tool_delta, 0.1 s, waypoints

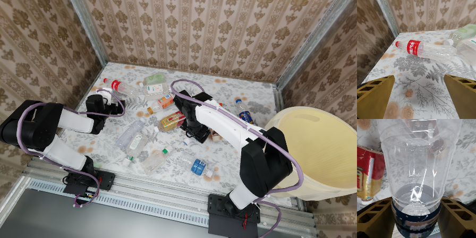R 73 637 330, 11 99 13, 77 0 -64, 61. L -350 677 546, -2 43 90, 99 10 -2, 94. Camera 751, 0 84 54, 100 0 0

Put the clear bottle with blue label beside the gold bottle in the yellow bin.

R519522466500500499460 L500500500
